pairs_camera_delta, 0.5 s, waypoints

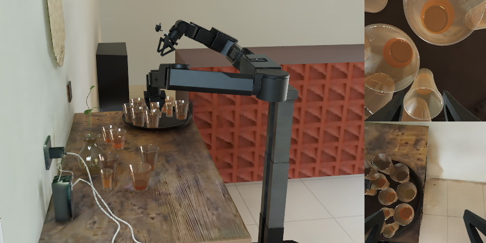R -111 -362 2241, -62 77 12, -23 -33 91, 98. L -133 -55 2089, -2 86 51, 99 -6 14, 47. Camera 737, 0 -94 -34

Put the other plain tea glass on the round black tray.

R: position x=+0 y=+0 z=+0 grip=+1 | L: position x=+0 y=-15 z=-6 rotation rx=+0.0 ry=+0.1 rz=+0.0 grip=+2
